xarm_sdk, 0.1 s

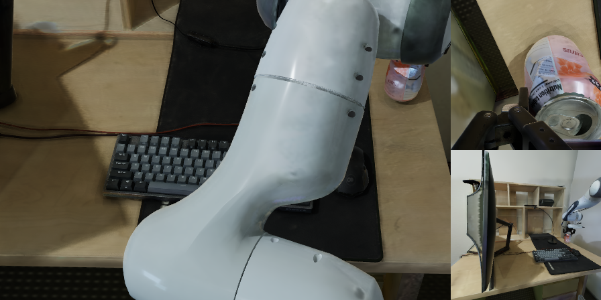R 722 -286 98, 14 -3 -99, 34 94 1, 65. Camera -409 3 985, 70 4 -71, 5 -100 0
arm.set_servo_cartesian([721.7, -286.5, 98.2, 179.1, 8.2, 159.8])
arm.set_gripper_position(628)

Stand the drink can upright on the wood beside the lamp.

arm.set_servo_cartesian([731.4, -292.8, 85.7, 179.9, 9.5, 158.0])
arm.set_gripper_position(624)
